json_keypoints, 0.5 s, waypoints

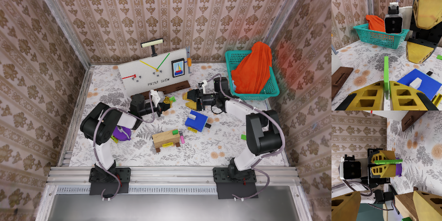R 326 -77 175, 11 95 -28, 2 -28 -96, 61. L 345 1 146, 39 -92 -9, -92 -39 6, 4. Camera -165 4 949, 49 2 -87, 0 -100 -3
{"right": {"points": [312.8, -191.1, 208.6, 324.8, -65.2, 213.8, 326.7, -88.1, 136.2]}, "left": {"points": [297.9, 111.1, 157.6, 333.7, -3.5, 147.1, 355.3, 5.7, 145.7]}}

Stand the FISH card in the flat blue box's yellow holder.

{"right": {"points": [318.2, -170.1, 199.3, 328.7, -43.8, 204.1, 330.1, -67.6, 125.5]}, "left": {"points": [308.9, 119.1, 151.7, 322.8, -0.3, 144.1, 342.4, 3.7, 143.5]}}
